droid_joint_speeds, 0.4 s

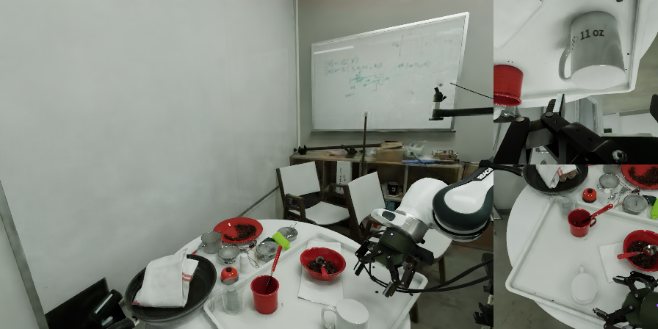R joints -97 72 48 -139 -47 168 -75, 449 -58 156, 37 61 -70, -85 52 0, 84. Camera 396 561 647, 55 -80 -24, -83 -55 -6

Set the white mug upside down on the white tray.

[0.00, -0.01, 0.00, 0.00, 0.04, 0.00, -0.03, 0.00]
